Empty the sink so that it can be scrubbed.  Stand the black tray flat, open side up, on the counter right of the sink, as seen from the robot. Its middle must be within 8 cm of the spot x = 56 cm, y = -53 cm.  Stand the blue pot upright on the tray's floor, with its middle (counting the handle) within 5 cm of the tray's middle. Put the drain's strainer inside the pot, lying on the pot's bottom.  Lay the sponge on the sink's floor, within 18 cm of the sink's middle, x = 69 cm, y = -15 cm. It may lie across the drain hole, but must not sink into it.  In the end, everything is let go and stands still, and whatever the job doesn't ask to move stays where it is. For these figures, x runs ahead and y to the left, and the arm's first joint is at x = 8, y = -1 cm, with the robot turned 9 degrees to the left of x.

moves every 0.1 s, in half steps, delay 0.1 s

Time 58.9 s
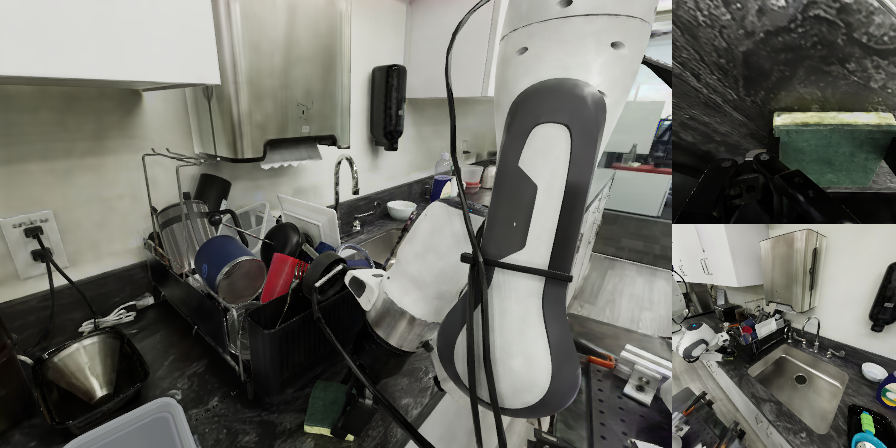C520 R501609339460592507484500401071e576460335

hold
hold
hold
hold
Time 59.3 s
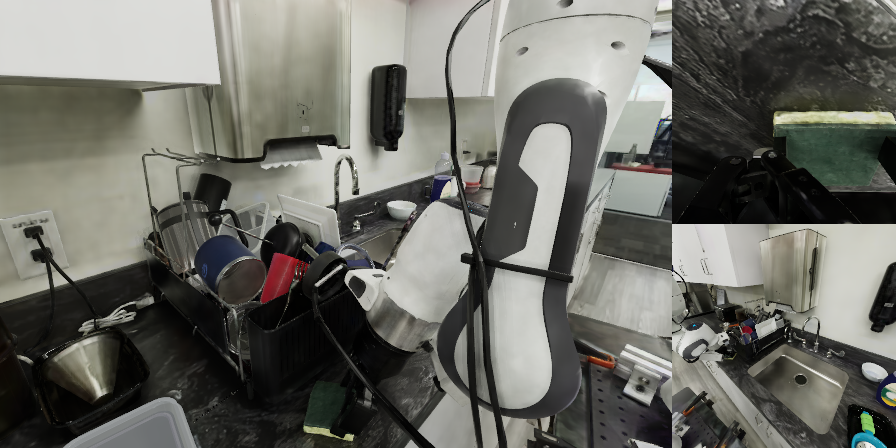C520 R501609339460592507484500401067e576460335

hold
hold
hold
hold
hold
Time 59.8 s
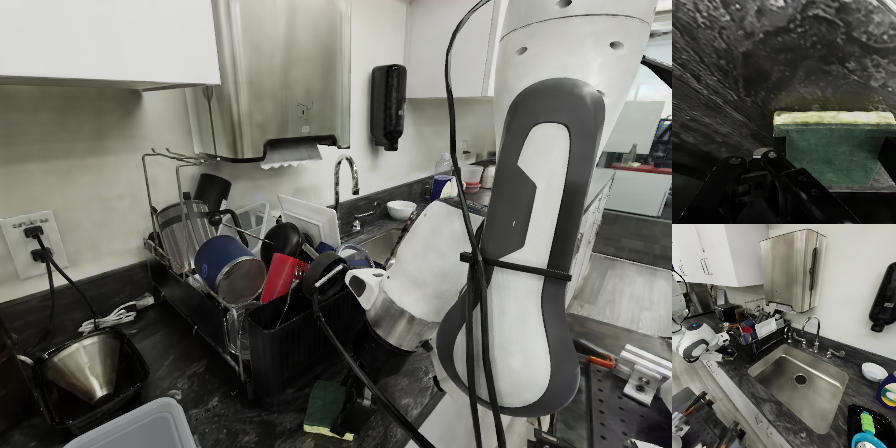C520 R501609339460592507483500401067e576460336

hold
R504500498
hold
hold
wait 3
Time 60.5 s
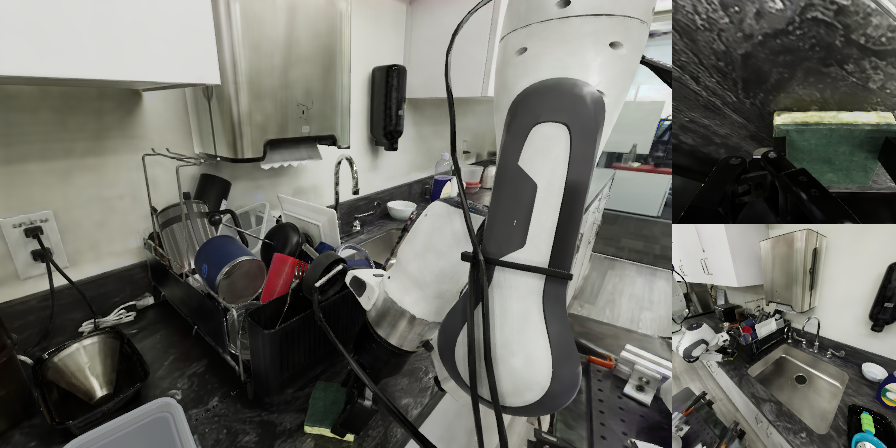C520 R501609338460592506483499401067e576460336

hold
R510478499
R518456497
R542438493500512500500
R563428488496524500500
R591442480492550501500
R609458475488572503500
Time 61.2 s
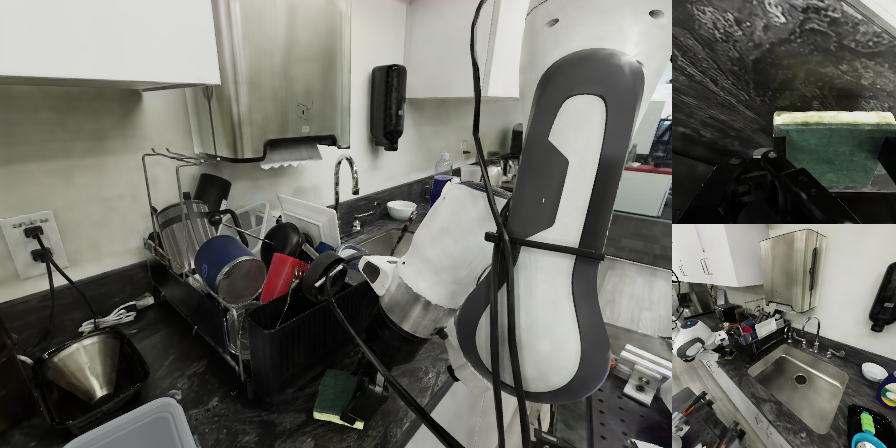C520 R506603339460591509476499403067e581455333

R611474481486584503500
R604484493488588505500
R592488534492568505500
R583488571496546502500
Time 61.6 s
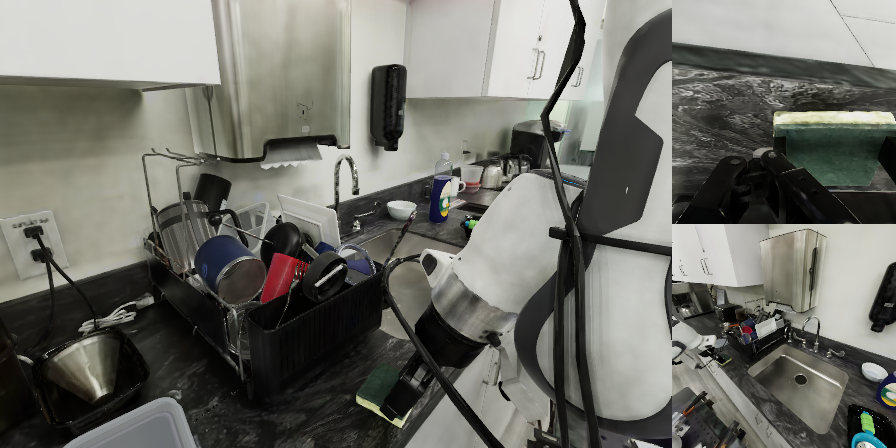C520 R523600337465592518441493420067e588450325

R574488623498526498500
R569484660498514498500
R562482682500508496500
R563482688500506496500
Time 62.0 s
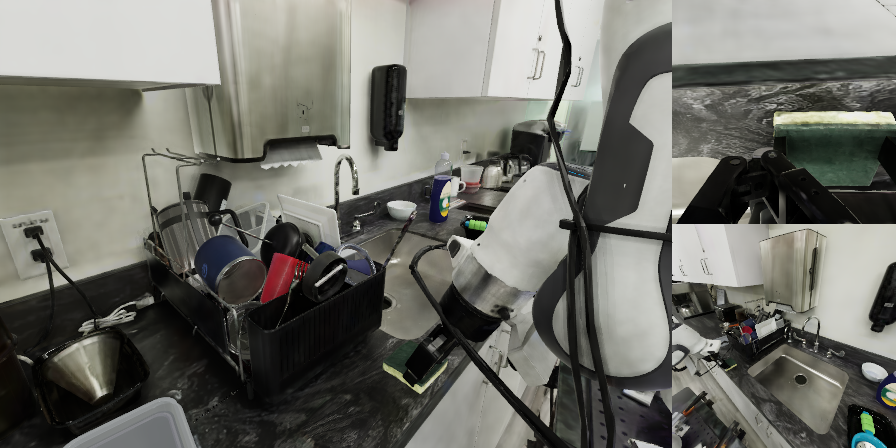C520 R532600349468592522430493429067e591448330

R560482682498504494500
R556484675498502494500
R552486677498502494500
R548486679497502492500
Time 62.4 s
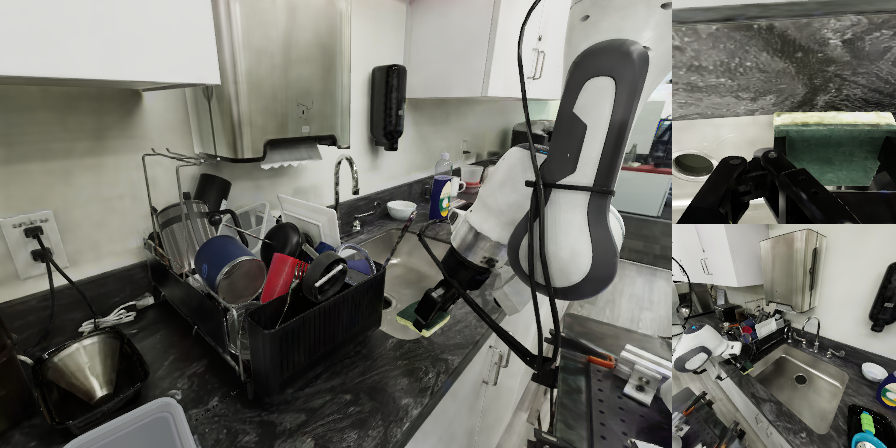C520 R544598381472593523428495431067e600445346

R524502685499500492500
R499518693499498492500
R456548681499498492500
R423578672499498490500
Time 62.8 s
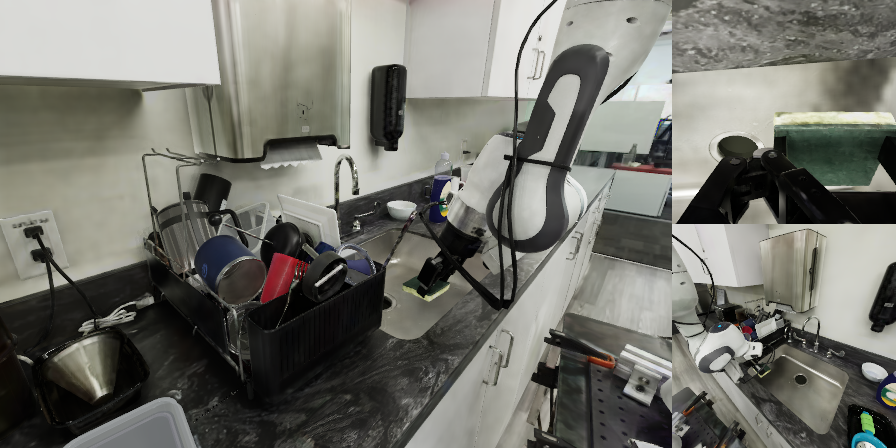C520 R550597407475594523426497433067e606446356

R398610653499498490500
R385632640499496490500
R396648615499496492500
R410656596500496494500
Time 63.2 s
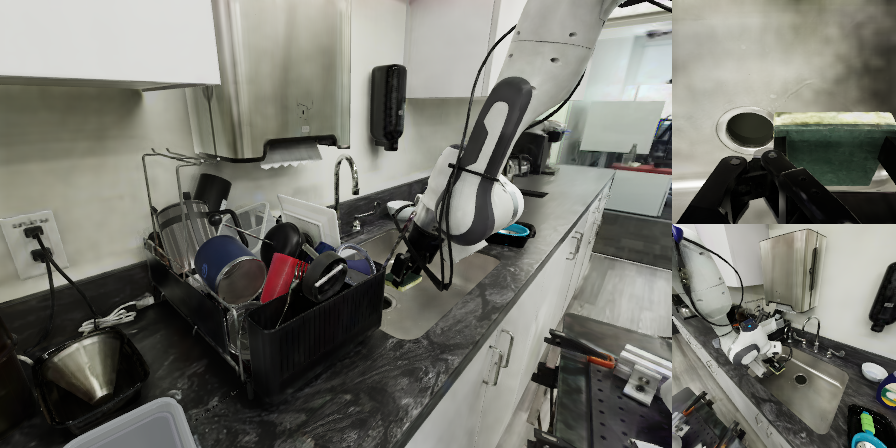C520 R539607427477595523426498433067e597457369

R431658577500496494500
R444656564502496494500
R457638551
R467620540
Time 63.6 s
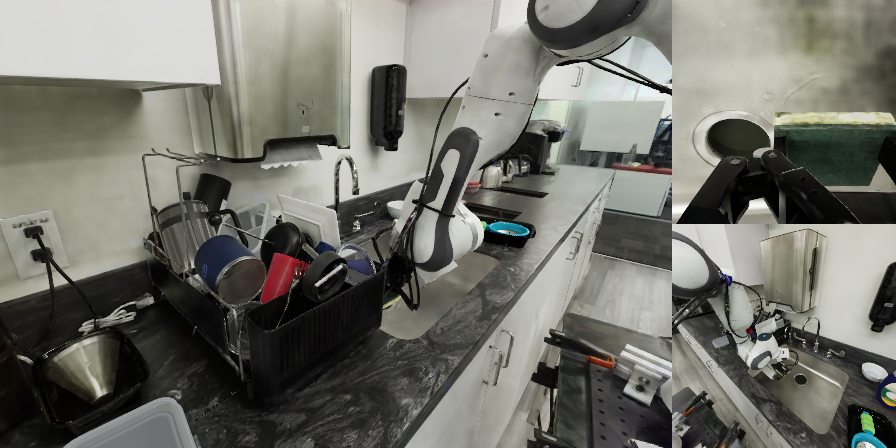C520 R531626435479595521426498433067e586474380

R474600532504496498500
R480584525506496500500
R486568523506496500500
R487556519506496500500
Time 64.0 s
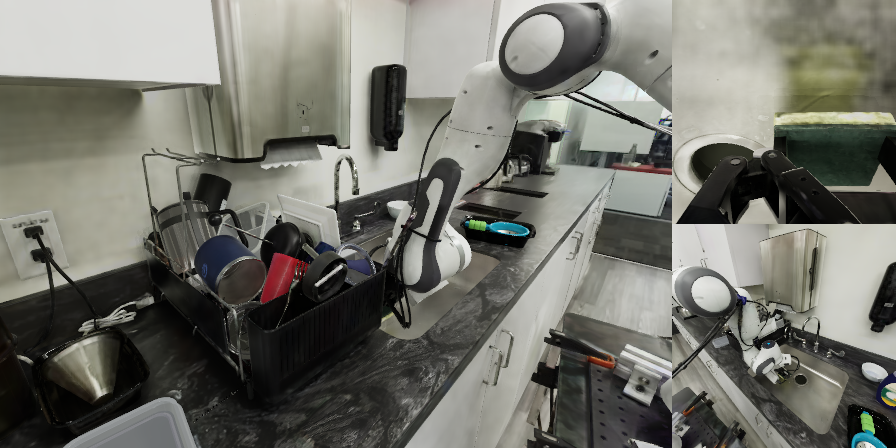C520 R529638438480596520425498433067e582485384

R489542517506496500500
R491530517506496500500
R491524515506496498521
R493520515504496498521
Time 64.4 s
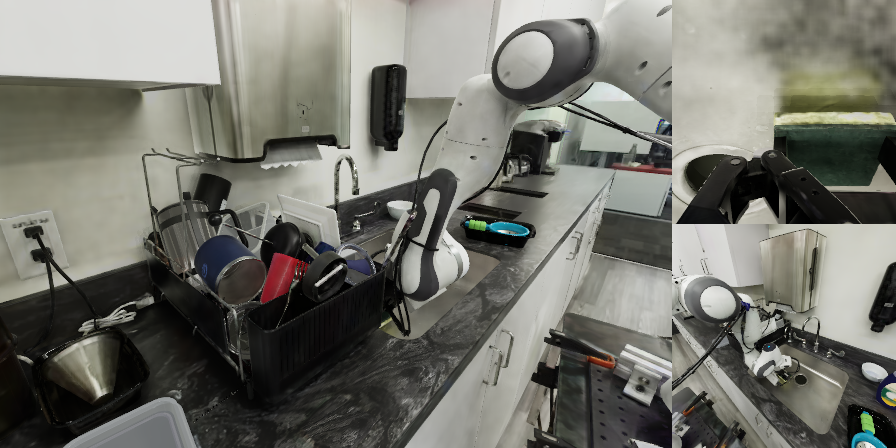C520 R528642438479596521425498433067e581489385

R493520513504496498519
R495520512504496498510
R497520510
R498516506
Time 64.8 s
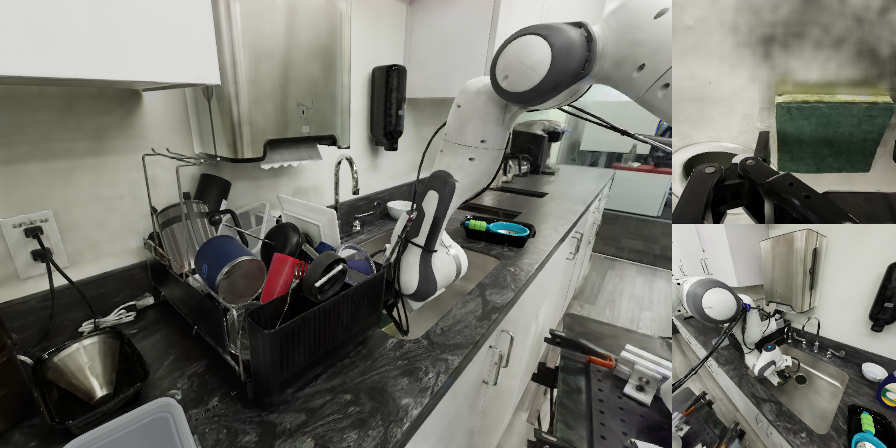C520 R528643439479595521426499433088e580490385

R498510504
hold
hold
R500494500
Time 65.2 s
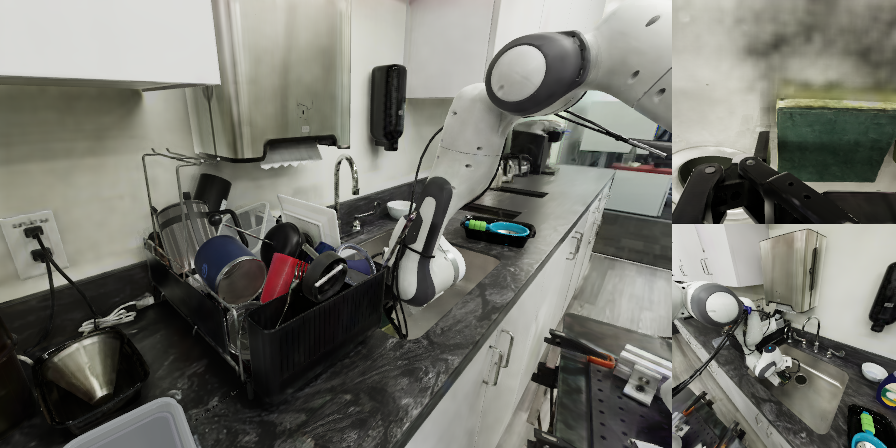C520 R527645440480595522427500432088e579492385

R502494500
R502496498
R502496498
R502496496
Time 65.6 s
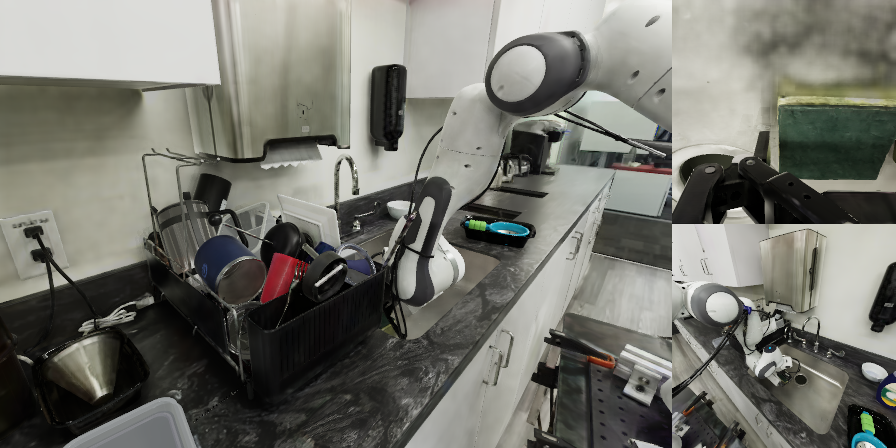C520 R527645440479595522427500432088e579492385

R502496496
R502496496
R502496496
R504478494
R507458491
R513418485
R519384479
R524350470
R532330462
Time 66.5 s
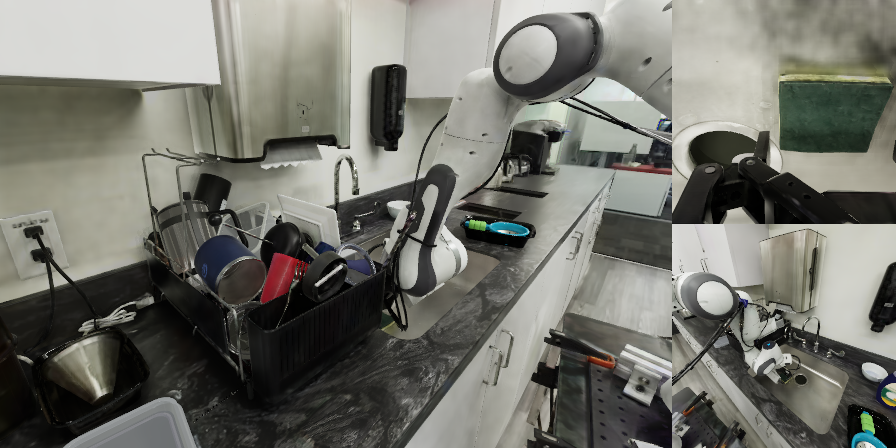C520 R527636441478595524426500432088e581485383

R537338457496500494500
R539352457494500494500
R535390462494500494500
R532422468494500494500
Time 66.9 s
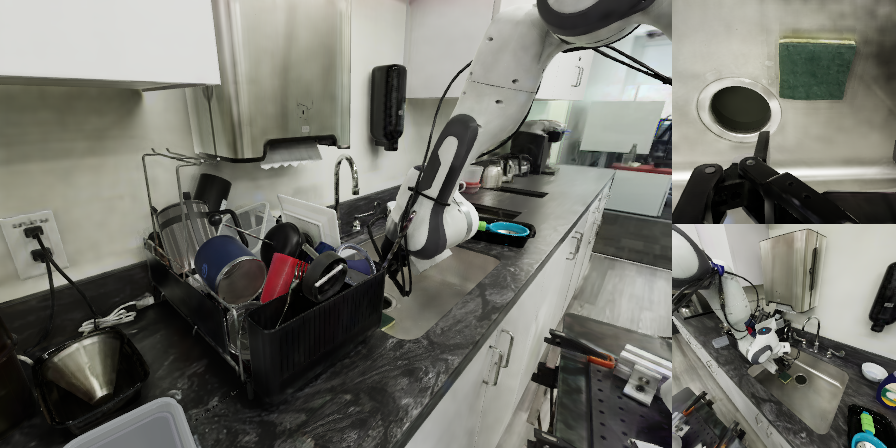C520 R528614438477594525427500432088e587468375

R526458476496500494500
R521480483496500496500
R515494487
R511498491
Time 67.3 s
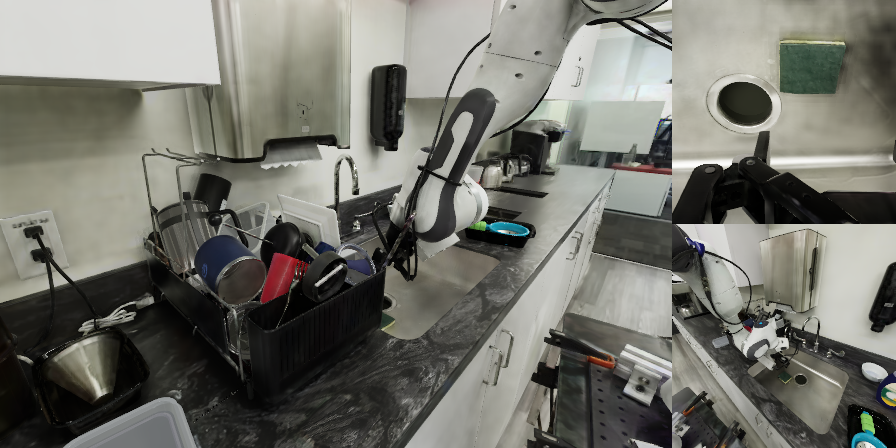C520 R531607435478595524427500432088e591461370

R508496493
R506494496
R506494496
R506494498
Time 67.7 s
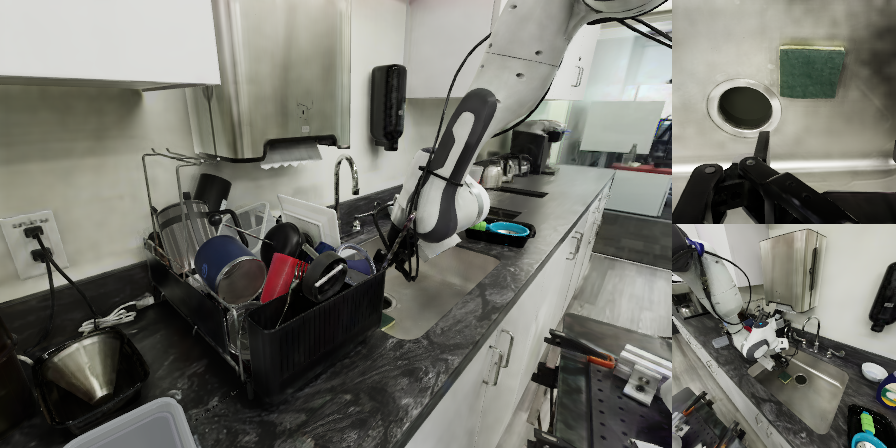C520 R531607435479595523427500432088e592460370

R504494498
R504496500
hold
hold
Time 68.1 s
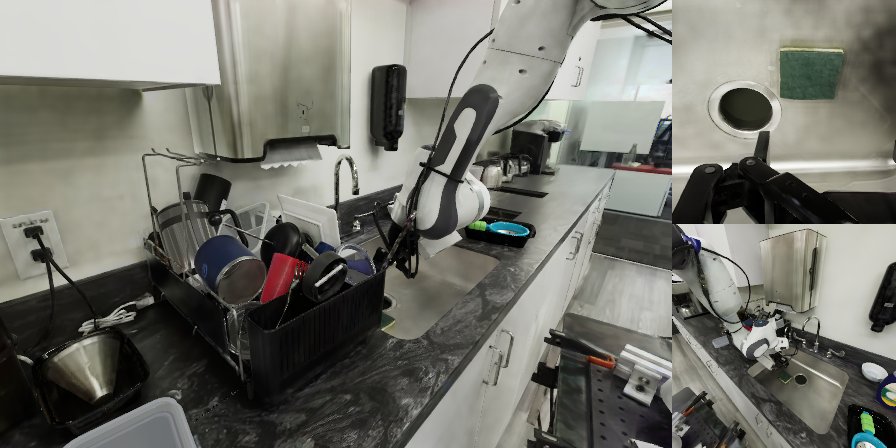C520 R532606434479595522427500432088e592460369

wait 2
R496502500
R496502500
R496502500
hold
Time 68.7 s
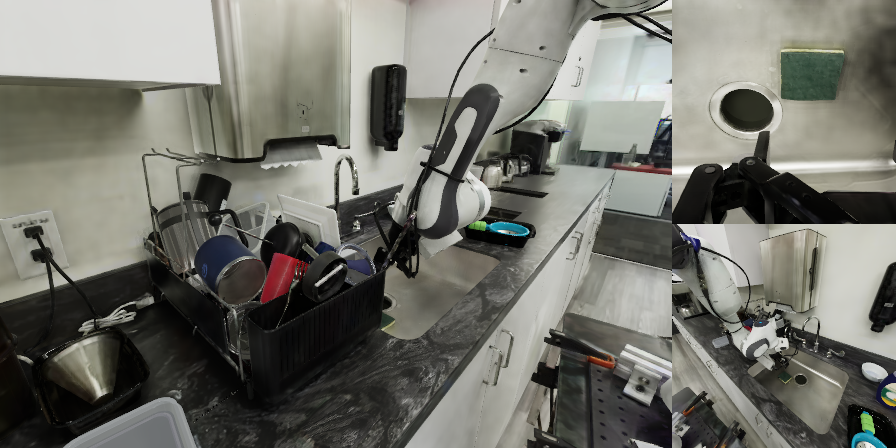C520 R532606434479595522426500432088e593459369

hold
hold
hold
hold
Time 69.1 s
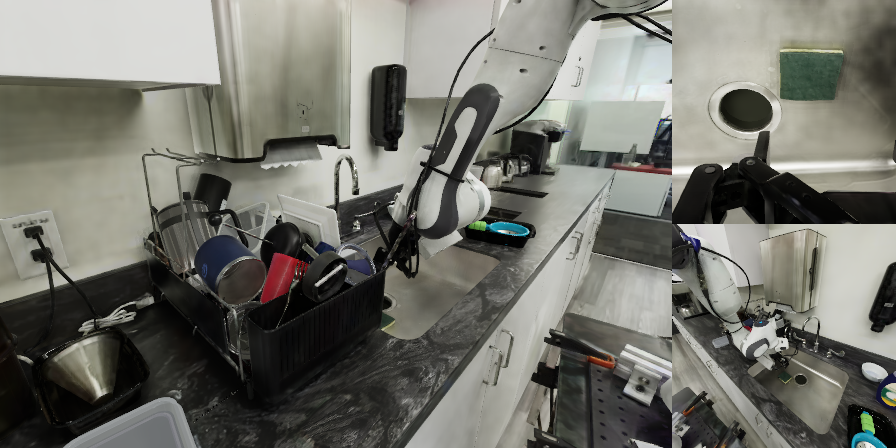C520 R532606434479595522426500432088e593459369

hold
hold
hold
hold
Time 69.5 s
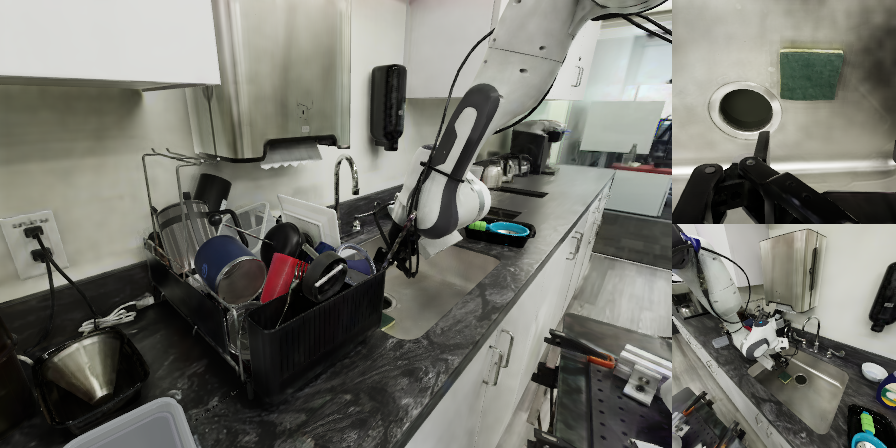C520 R532606434479595522426500432088e593459369

hold
hold
hold
hold
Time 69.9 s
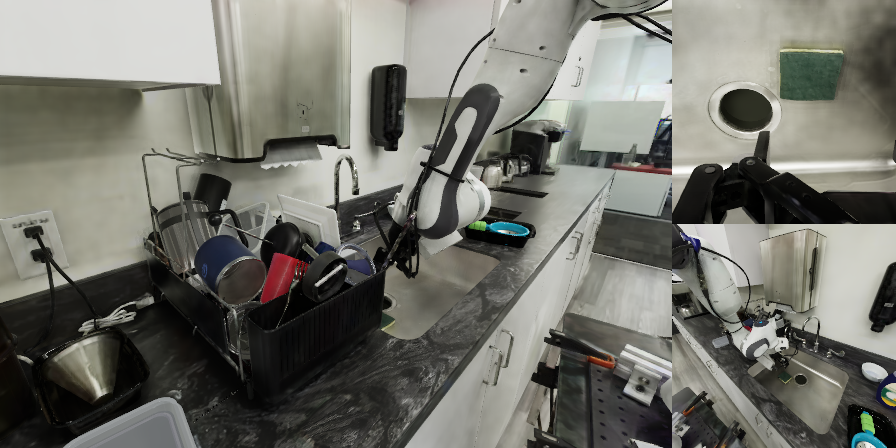C520 R532606434479595522427500432088e593459369

done
